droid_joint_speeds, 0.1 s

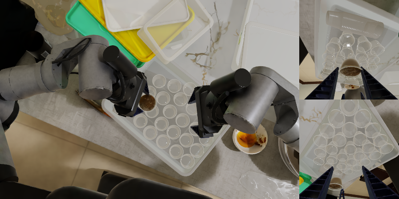R joints -64 -53 49 -114 -85 86 50, 304 -76 139, -5 21 -98, -94 -35 -2, 66. L joints -51 52 -40 -118 78 86 -63, 305 68 122, -3 -31 -95, 100 -6 -1, 50. Camera 191 19 965, 15 4 -99, 26 -96 0

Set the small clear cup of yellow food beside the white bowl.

[0.12, 0.04, -0.07, -0.58, 0.48, -0.16, 1.95, 0.37, -0.24, -0.52, -0.20, 0.39, -0.06, 0.09, 0.37, 0.55]
